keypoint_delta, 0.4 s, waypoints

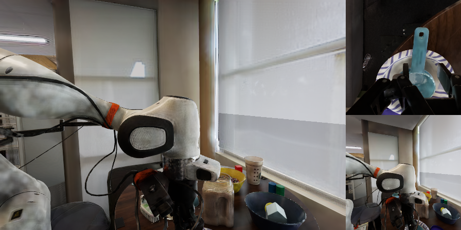R 21 332 386, 2 100 1, -42 0 91, 45. Camera 410, 0 7 100, 100 2 0

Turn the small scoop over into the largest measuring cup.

R485506636542497559507493521
